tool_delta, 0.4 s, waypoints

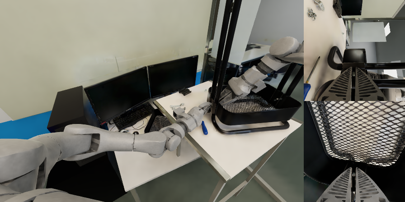R 326 440 546, -48 85 21, 1 25 -97, 10. L 280 445 547, 76 3 65, 2 -100 2, 8. Base. Head 13 36. Camera 547, -5 58 81, 100 9 0

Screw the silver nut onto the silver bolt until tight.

R502502503520499489501 L503500501500500500499 B500500500 E501500
